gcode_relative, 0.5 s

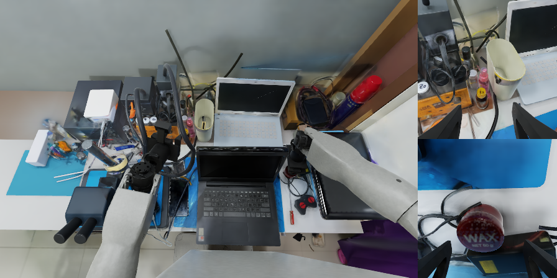R 453 -312 62, -13 -10 -99, 99 -11 -12, 70. L 481 178 273, 85 -24 -47, -27 -96 1, 50. Base. Head 0 64. Camera 160 58 918, 43 -1 -90, 2 -100 2

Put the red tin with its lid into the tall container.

T1 G91 G1 X-6.8 Y-10.1 Z-21.8 A0.1 B-0.5 C-0.1 S70.2
T2 G91 G1 X0.0 Y0.0 Z0.0 A0.0 B0.0 C0.0 S49.3
